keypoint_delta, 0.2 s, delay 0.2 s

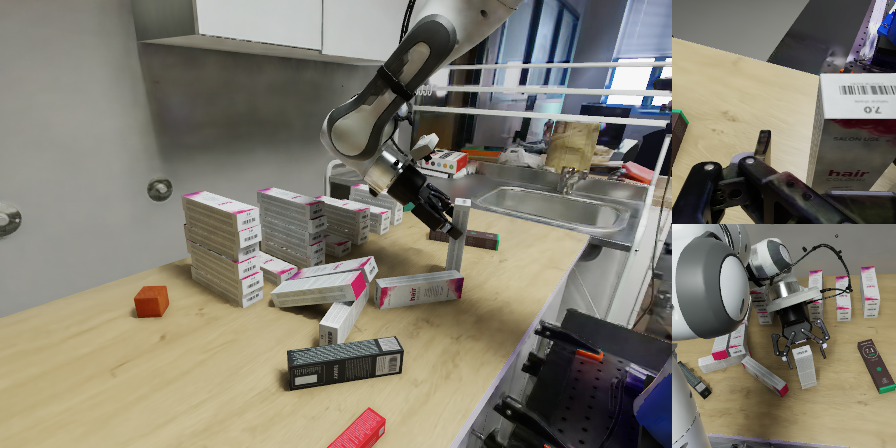R 259 258 675, 79 55 -27, -35 4 -94, 88. Camera 365, 1 35 94, 100 -2 0

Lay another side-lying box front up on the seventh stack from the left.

R493492498498508497491499490
